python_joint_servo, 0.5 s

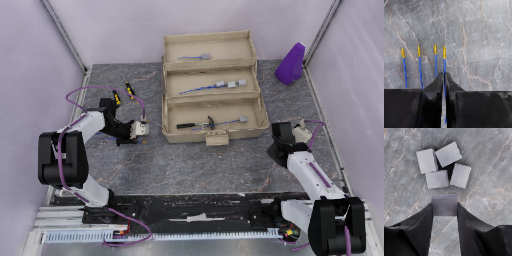R joints 5 62 31 -32 23 47, 228 -323 58, 45 -34 -82, -70 -70 -10, 32. L joints 2 92 53 -45 35 89, 284 245 51, 10 -58 -81, -99 -5 -9, 1. Camera -166 -18 943, 50 3 -86, 2 -100 -2
right.servo_j([0.089, 1.082, 0.542, -0.559, 0.396, 0.816])
right.gripper.move(0.032)
left.servo_j([0.036, 1.605, 0.928, -0.792, 0.610, 1.562])
left.gripper.move(0.001)

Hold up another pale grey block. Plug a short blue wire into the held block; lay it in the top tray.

right.servo_j([0.086, 1.072, 0.556, -0.589, 0.398, 0.812])
right.gripper.move(0.000)
left.servo_j([0.037, 1.572, 0.929, -0.834, 0.609, 1.562])
left.gripper.move(0.000)
